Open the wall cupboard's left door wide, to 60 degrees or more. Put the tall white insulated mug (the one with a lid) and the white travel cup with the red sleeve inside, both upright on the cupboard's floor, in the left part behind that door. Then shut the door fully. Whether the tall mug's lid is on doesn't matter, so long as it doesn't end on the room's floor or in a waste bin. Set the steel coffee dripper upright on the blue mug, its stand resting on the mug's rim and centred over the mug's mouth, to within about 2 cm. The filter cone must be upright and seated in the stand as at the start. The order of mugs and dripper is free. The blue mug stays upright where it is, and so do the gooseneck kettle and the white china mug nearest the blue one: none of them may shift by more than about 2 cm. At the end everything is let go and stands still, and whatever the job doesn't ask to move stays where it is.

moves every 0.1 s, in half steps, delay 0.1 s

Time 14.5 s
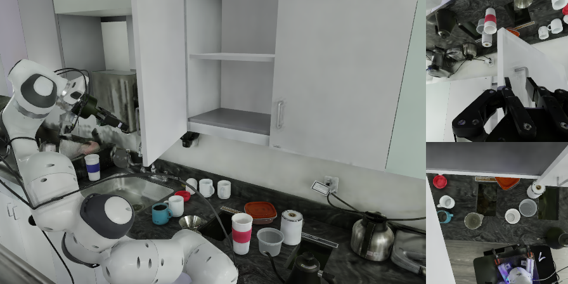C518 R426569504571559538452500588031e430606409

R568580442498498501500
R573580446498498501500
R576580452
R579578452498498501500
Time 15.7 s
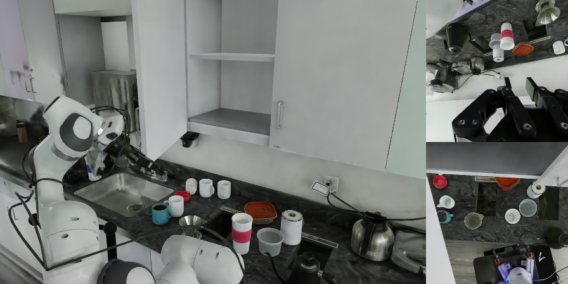C518 R453596485565566537451499587031e448625376

R594568499496500505500e574514455
R594568503496502505500e574510460
R593568509496504505500
R591568514496504505500
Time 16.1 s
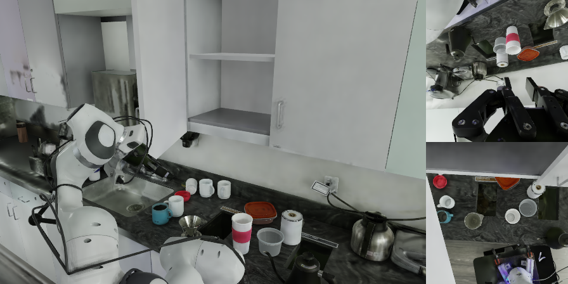C518 R466604484563569535451500587031e456626370

R592564519496504505500e562498476
R591564522496506505500e557496479
R588564525496506505500
R586564529496504505500
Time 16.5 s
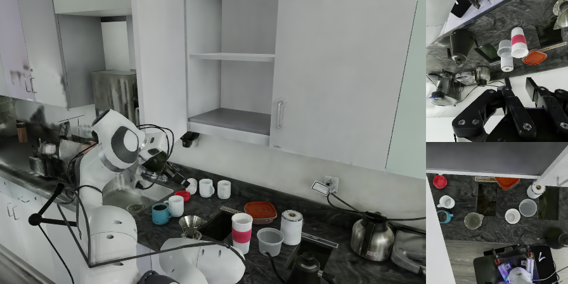C518 R478612487561573532454499589031e462626368

R582564534496506505500
R581562536496506505500e536474498
R580562539496508505500e532466503
R578564543494508506500
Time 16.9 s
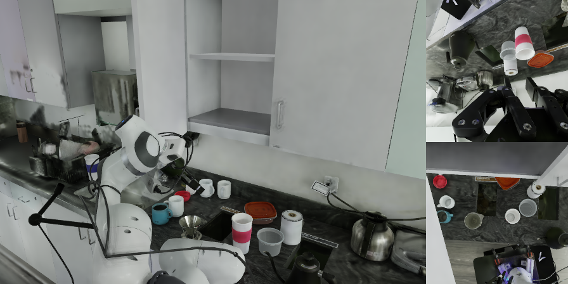C518 R490619491559575529458499591031e465624367

R571566547494508506500
R568568551493510504500
R567568552493512504500
R568568553494514501500
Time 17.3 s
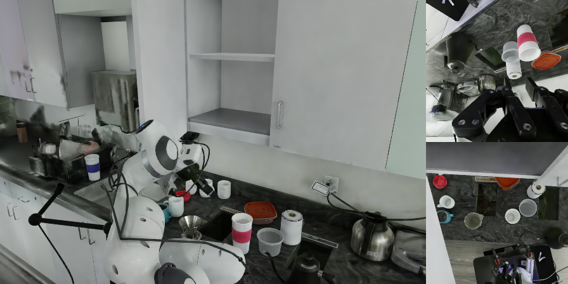C518 R500627497557578526462498592031e466620369

R563570554494514501500
R561572555493516500500
R557576555495516499500
R553578555494516497500
